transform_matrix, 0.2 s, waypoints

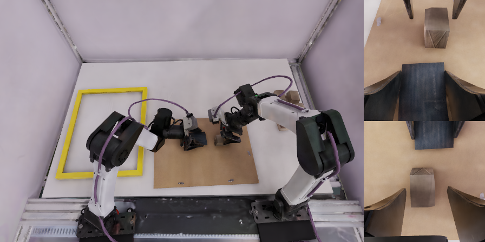R 296 -146 56, -2 63 -77, 100 1 -2, 63. L 311 -55 21, 1 -97 -25, -100 -1 2, 65. Camera -98 30 856, 51 -1 -86, -7 -100 -3
right matrix: 0.002 1.000 -0.019 0.296 0.773 0.011 0.635 -0.146 0.635 -0.016 -0.773 0.056; gripper: 0.063
left matrix: 0.021 -1.000 0.005 0.311 -0.253 -0.010 -0.967 -0.055 0.967 0.019 -0.253 0.021; gripper: 0.065

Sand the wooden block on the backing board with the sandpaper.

right matrix: 0.004 1.000 -0.018 0.286 0.774 0.008 0.633 -0.145 0.633 -0.016 -0.774 0.026; gripper: 0.064
left matrix: 0.011 -1.000 0.016 0.311 -0.259 -0.018 -0.966 -0.055 0.966 0.006 -0.259 0.021; gripper: 0.083
